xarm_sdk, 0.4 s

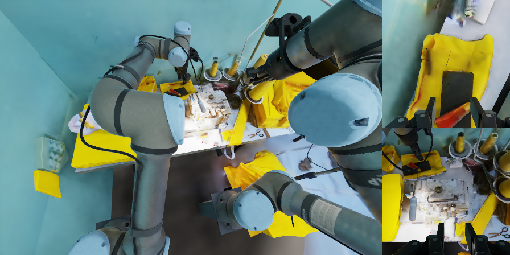R 378 -308 429, 47 0 -89, -1 -100 0, 32. L 746 -152 125, 7 -7 -100, -91 -41 -3, 50. Camera 69 4 740, 46 -19 -86, -22 -97 10
right.set_servo_cartesian([377.9, -308.2, 428.7, -179.7, -27.7, -0.7])
right.set_gripper_position(311)
left.set_servo_cartesian([745.9, -151.7, 125.1, -178.0, -5.3, -66.0])
left.set_gripper_position(486)

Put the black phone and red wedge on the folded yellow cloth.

right.set_servo_cartesian([377.9, -308.2, 428.8, -179.7, -27.7, -0.7])
right.set_gripper_position(307)
left.set_servo_cartesian([742.1, -151.0, 112.4, -178.2, -3.9, -67.0])
left.set_gripper_position(623)
